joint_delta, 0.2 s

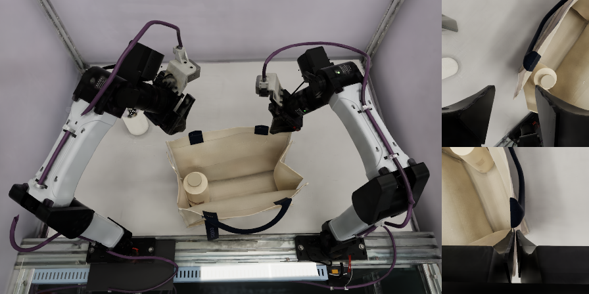R joints 17 89 95 -78 -41 -54, 263 -133 248, 4 70 -71, 98 -18 -11, 4. L joints -32 86 109 -78 10 12, 254 118 317, 40 -45 -80, -74 -67 1, 55. Camera -186 -8 946, 49 2 -87, -1 -100 -3

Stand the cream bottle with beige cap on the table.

R500500500500500500496 L419507518474461461499
